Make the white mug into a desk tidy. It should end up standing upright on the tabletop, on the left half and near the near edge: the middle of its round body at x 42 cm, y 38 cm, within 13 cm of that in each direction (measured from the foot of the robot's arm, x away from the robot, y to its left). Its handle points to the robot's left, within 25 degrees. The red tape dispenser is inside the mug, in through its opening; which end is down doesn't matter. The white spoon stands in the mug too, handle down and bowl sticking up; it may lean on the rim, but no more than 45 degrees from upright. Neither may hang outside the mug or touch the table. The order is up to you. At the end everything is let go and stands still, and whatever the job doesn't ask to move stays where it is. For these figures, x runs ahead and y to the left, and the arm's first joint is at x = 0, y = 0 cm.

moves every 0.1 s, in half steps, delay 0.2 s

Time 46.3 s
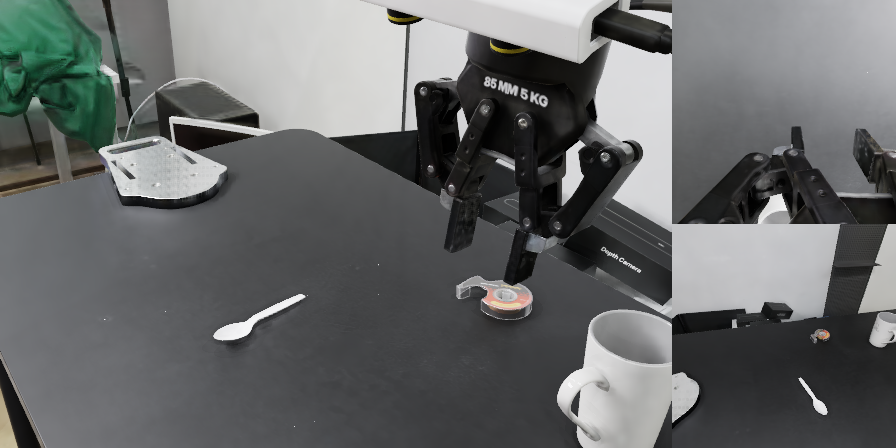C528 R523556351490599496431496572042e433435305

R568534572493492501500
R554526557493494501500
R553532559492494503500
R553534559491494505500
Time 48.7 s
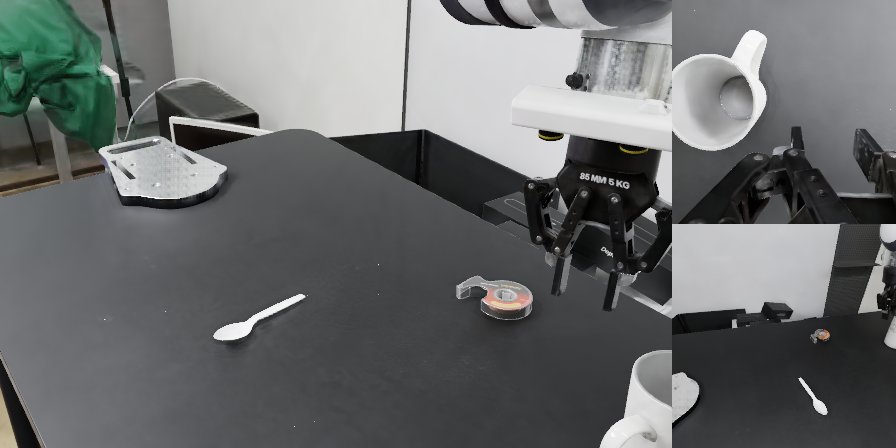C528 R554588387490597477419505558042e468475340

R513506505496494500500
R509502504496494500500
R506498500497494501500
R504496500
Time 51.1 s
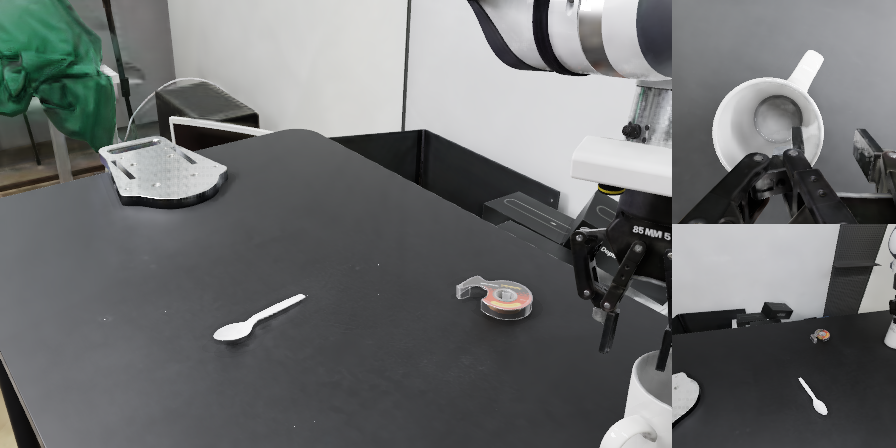C528 R561596373489596474417505555042e473480337

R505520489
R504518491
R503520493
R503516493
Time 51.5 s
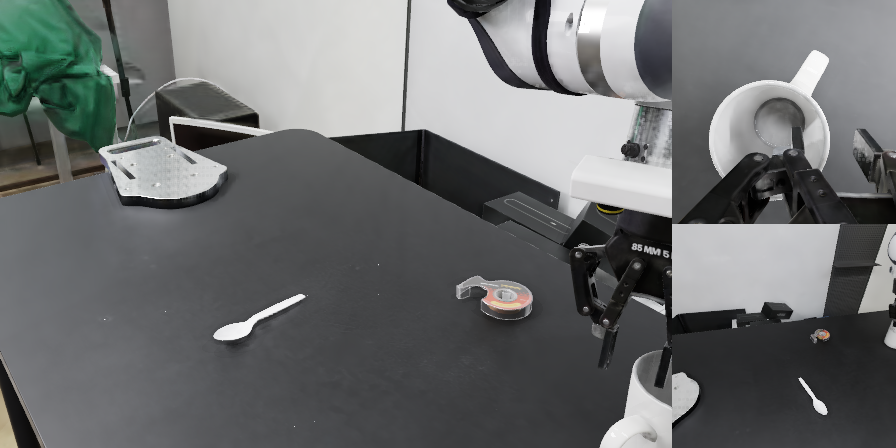C528 R561598373489596474417505555042e474481338

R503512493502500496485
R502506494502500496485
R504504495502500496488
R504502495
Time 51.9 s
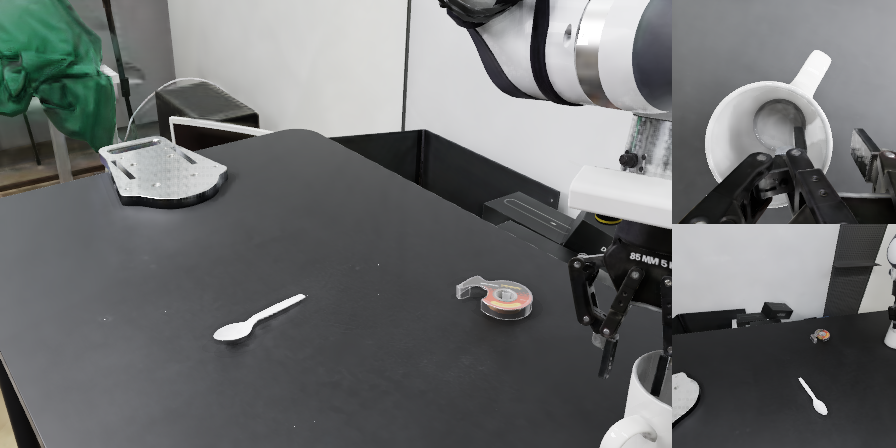C528 R561600372489596474417505555029e474482338

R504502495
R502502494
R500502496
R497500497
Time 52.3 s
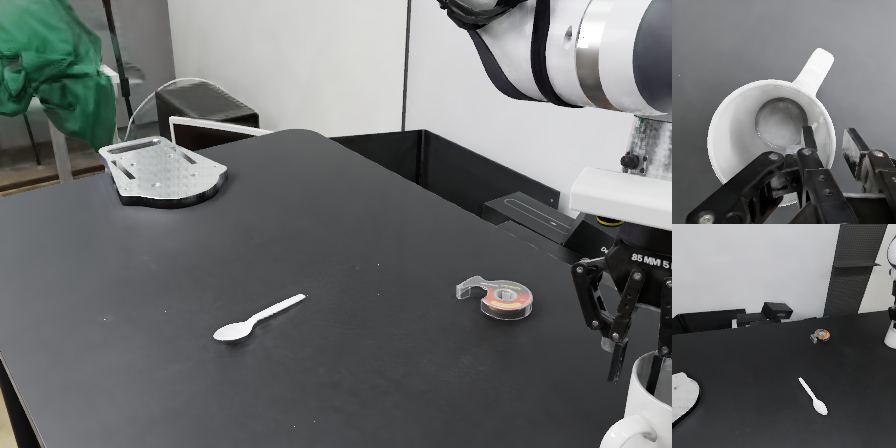C528 R562600372490596475417506555027e474482338

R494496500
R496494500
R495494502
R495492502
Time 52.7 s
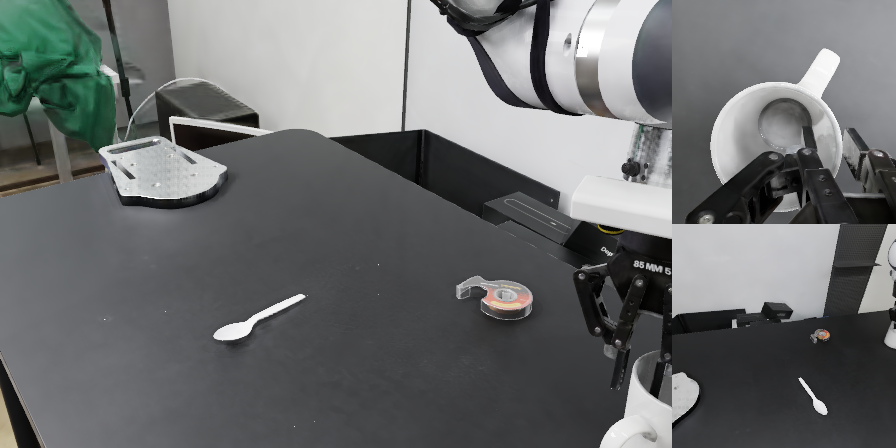C528 R562601372490596475417506555027e474482338

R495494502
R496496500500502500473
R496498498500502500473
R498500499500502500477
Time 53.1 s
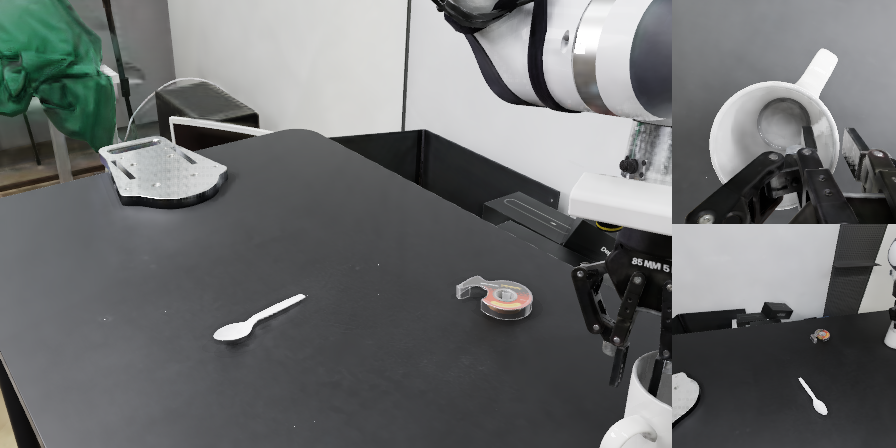C528 R562600372491596475416506555023e474481338

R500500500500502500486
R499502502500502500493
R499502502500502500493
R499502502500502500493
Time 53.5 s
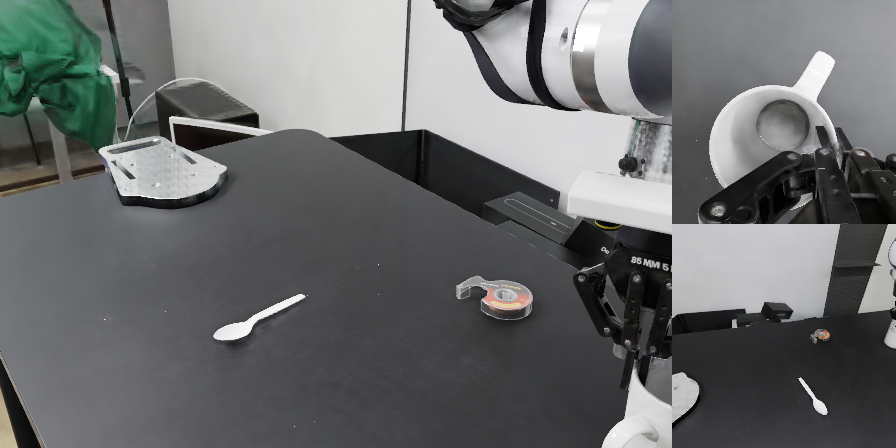C528 R562600372490596475417506555007e473481338

hold
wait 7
R499478513503504497493
R496456524505508493493
R477442540507516494493
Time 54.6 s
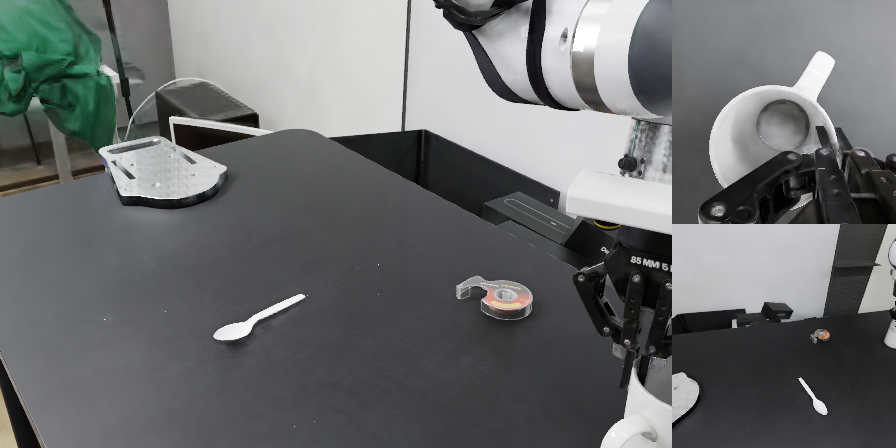C528 R561600372490596475418506556007e473480338

R460428548505520493493
R459434541505518493493
R445442538504520495493
R435452536503522497493
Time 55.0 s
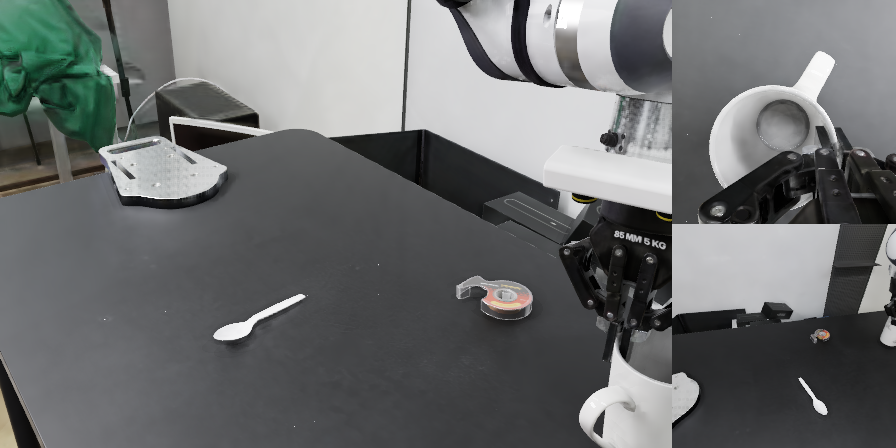C528 R556594380491597479423507564007e469476339

R426458536501524498493
R443466526501518498493
R442468530501518498493
R439468533501520498493
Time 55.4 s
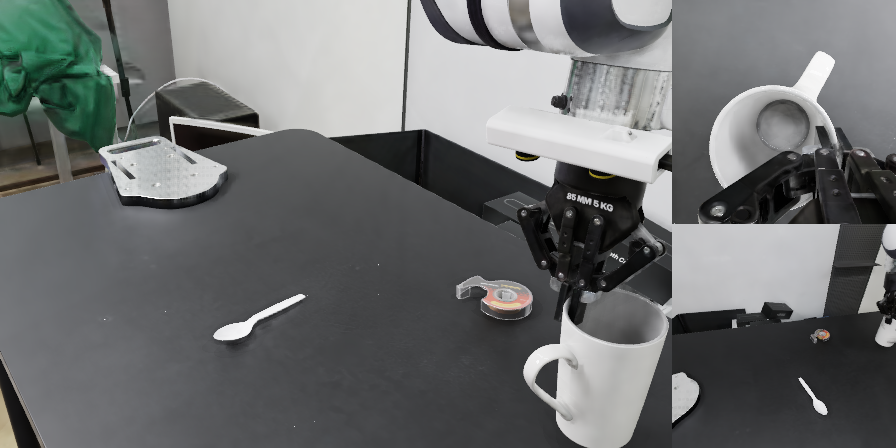C528 R546591387488597480431506572007e465471341

R432468539503522497493
R446470531503516497493
R442470534503518497493
R439470537501520498493
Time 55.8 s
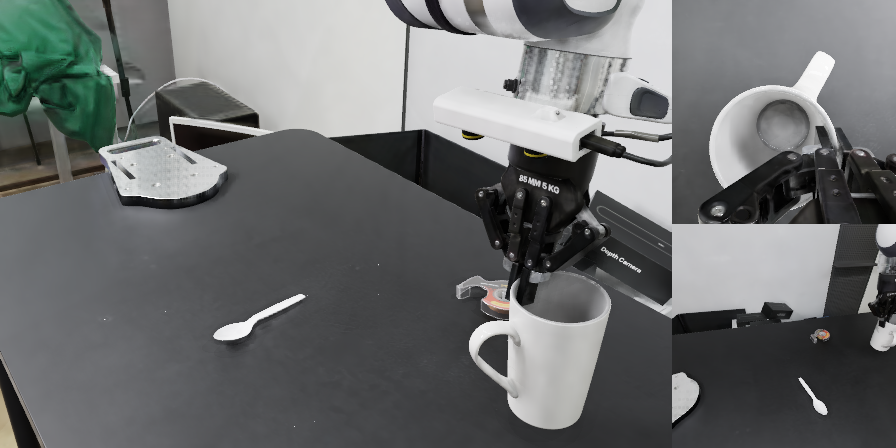C528 R537590392487597481437506578007e461468342

R431470545501522498493
R443472537503518499493
R442472541503518497493
R439472542503520497493
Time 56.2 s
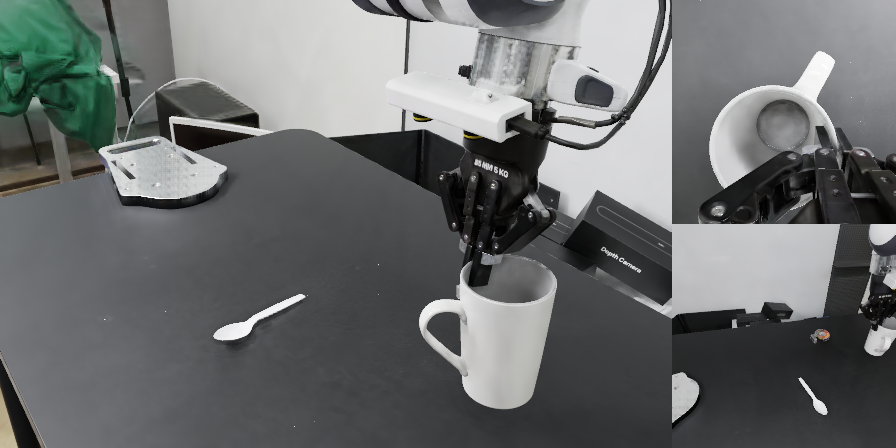C528 R528589399485597482446506584007e457465343

R432472548503524497493
R444474540503518497493
R443474543503520497493
R441474547503522499493
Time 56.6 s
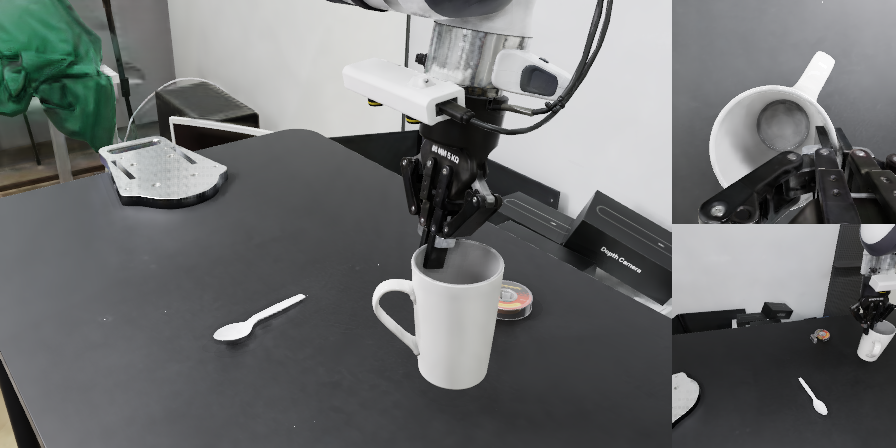C528 R517588406483597485456507589007e452463345

R435474553504524500493
R447476543504520500493
R444476546503520497493
R441476547503522497493
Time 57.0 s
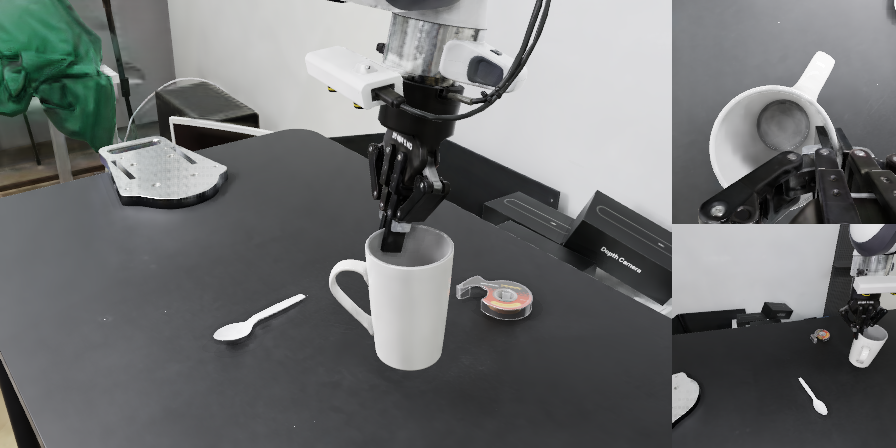C528 R508588413482597487465506594007e449462346

R434476555503524499493
R447476545503520499493
R446478547503520499493
R442480550504522500493
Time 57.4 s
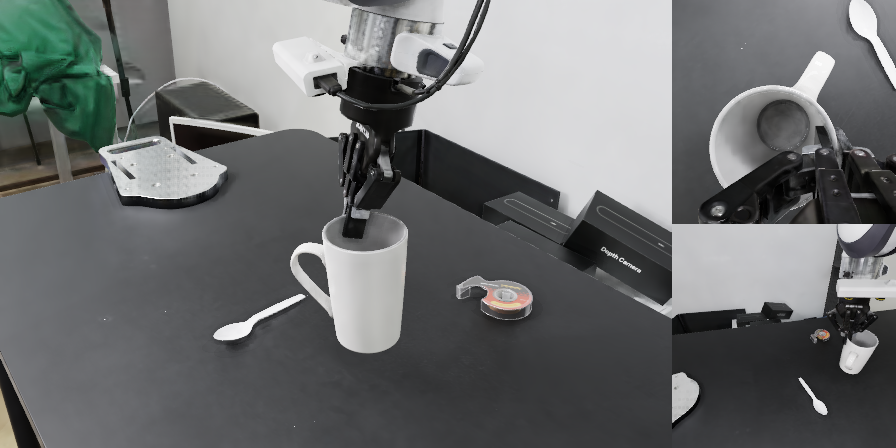C528 R498587421481598489477506597007e445461348

R436480555504524500493
R447480545504520500493
R444480546503520499493
R442480550502522501493
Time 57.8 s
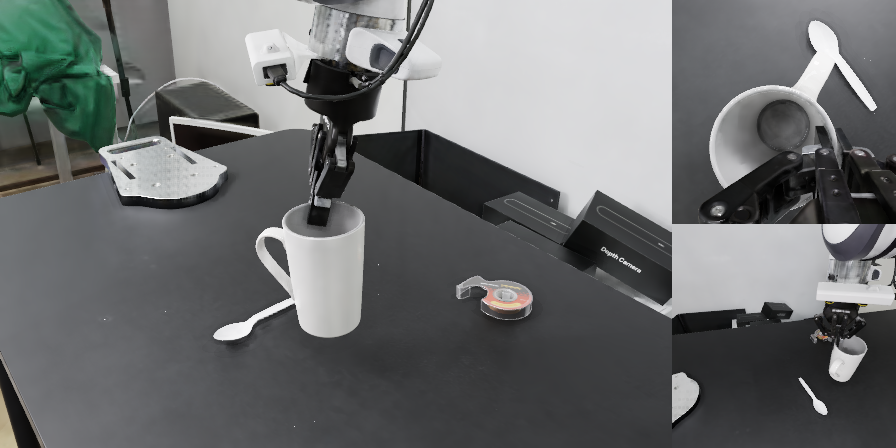C528 R489588427480598492487506599007e442461349

R435482557502524501493
R448482547504520502493
R446486551504520502493
R445490555504522502493
